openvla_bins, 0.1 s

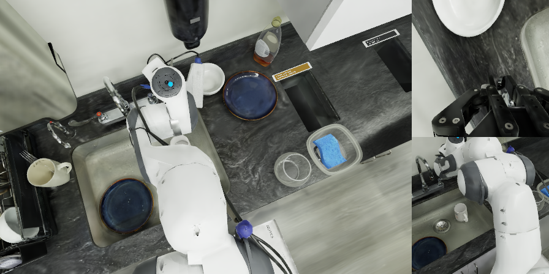R -125 -176 873, -11 -16 98, -7 99 15, 23. Camera 884, 0 -28 -96

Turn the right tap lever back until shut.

128 129 128 128 128 128 70
